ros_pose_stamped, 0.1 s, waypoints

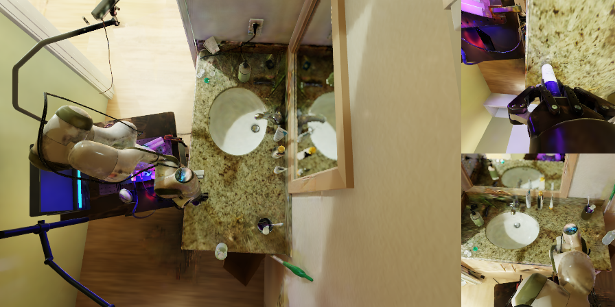R 277 -284 81, -3 -31 -95, 100 -10 0, 36. Camera 452 -299 1311, 3 19 -98, 99 -16 0
pose: {position: {x: 0.2771, y: -0.2840, z: 0.0812}, orientation: {x: 0.731, y: 0.664, z: -0.117, w: 0.104}}
gripper: {position: 0.0357}

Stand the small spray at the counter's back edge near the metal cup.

pose: {position: {x: 0.2771, y: -0.2840, z: 0.0813}, orientation: {x: 0.732, y: 0.664, z: -0.116, w: 0.100}}
gripper: {position: 0.0000}
